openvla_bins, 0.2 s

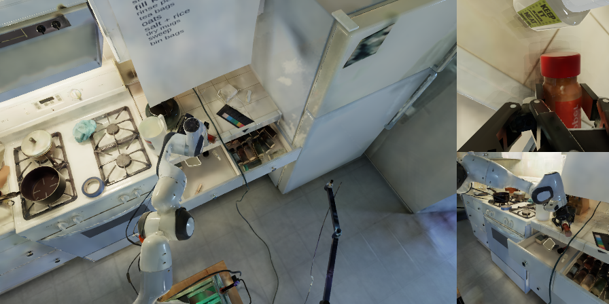R -135 -89 1628, 8 9 99, 43 -90 5, 43. Camera 1436, 0 -46 -89

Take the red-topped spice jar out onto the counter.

128 128 128 128 128 128 24
